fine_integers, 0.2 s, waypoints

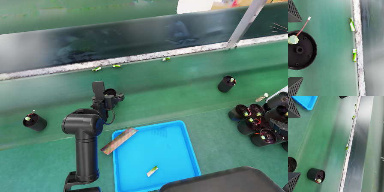R 267 -449 278, 74 32 -59, 39 -92 -1, 108. L 600 180 59, 71 -6 -70, -9 -100 0, 108. Camera 142 73 784, 49 -10 -87, -19 -98 0
26718,-44886,27769,-25959,-5146,-13048,10780,59960,18042,5902,28625,-1231,11947,10780

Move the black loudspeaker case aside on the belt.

26718,-44886,27769,-25959,-5146,-13049,10780,59966,17952,5121,28666,-1352,11873,10780
